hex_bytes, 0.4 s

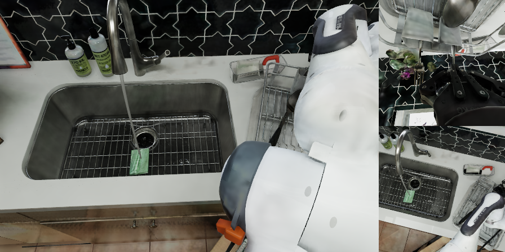R 414 551 617, -6 70 71, -100 -7 -2, 6. Camera 993, 0 84 54, 100 0 0

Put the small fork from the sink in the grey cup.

88080485380180880CFEC
